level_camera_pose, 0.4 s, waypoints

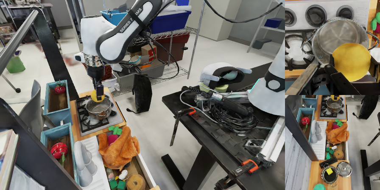R -218 429 544, -11 99 -5, 41 0 -91, 57. Camera 589, 0 62 79, 100 0 0
R446607386489599495541500409057

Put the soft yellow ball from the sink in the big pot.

R443607388488599494541500409017
